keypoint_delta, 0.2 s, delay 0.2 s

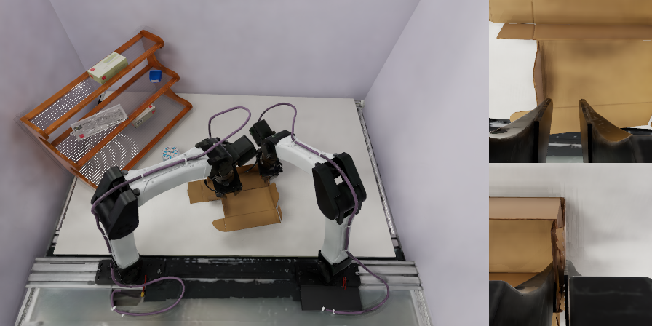R 121 933 508, -3 97 24, 98 -1 20, 7. L -8 844 404, 7 96 27, 96 -14 25, 27. Camera 969, 4 85 52, 100 -5 0

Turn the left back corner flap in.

R500500500507500501493500498 L484496484480497524470490524
